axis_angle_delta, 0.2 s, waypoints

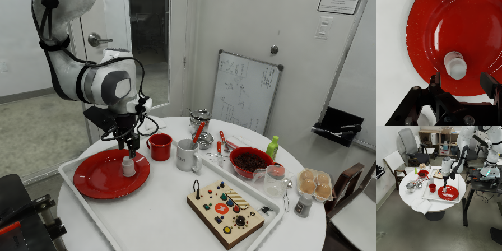R 488 216 104, -1 0 -100, -1 100 0, 60. Camera 162 -377 590, 63 60 -50, 71 -70 5

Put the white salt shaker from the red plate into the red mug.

position: 0.0 0.0 -0.1; rotation: -0.15 -0.89 -0.43 0.1; gripper: 6.0
